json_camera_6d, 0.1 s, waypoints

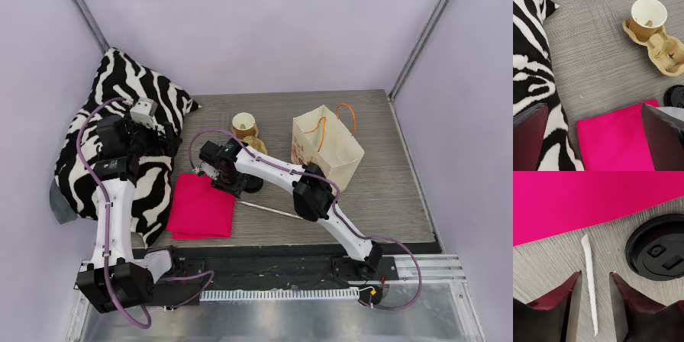R -64 72 982, -11 44 89, 33 -83 45, 26. L -271 -105 837, 32 -55 77, 95 23 -22, 86. Camera 952, -3 -50 -87
{"right": {"position": [-0.064, 0.072, 0.982], "rotation": [-0.938, -0.342, 0.052, 0.328, -0.832, 0.447], "gripper": 0.026}, "left": {"position": [-0.271, -0.105, 0.837], "rotation": [0.058, -0.799, -0.599, 0.947, 0.233, -0.220], "gripper": 0.086}}

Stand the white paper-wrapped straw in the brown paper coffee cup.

{"right": {"position": [-0.059, 0.075, 0.970], "rotation": [-0.956, -0.279, 0.093, 0.289, -0.835, 0.468], "gripper": 0.026}, "left": {"position": [-0.284, -0.107, 0.814], "rotation": [0.062, -0.789, -0.611, 0.966, 0.201, -0.161], "gripper": 0.087}}
